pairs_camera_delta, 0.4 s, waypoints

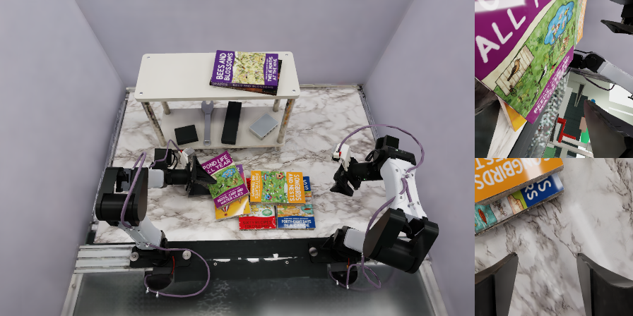R 342 77 900, -61 12 79, 43 -78 45, 64. L -100 100 954, 93 3 37, 33 -54 -78, 87. Camera 945, 0 -49 -87

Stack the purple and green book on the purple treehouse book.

R: position x=+0 y=+0 z=+0 rotation rx=+0.1 ry=-0.1 rz=+0.0 grip=+1 | L: position x=+27 y=+2 z=+12 rotation rx=+0.6 ry=-2.2 rz=+0.1 grip=-4
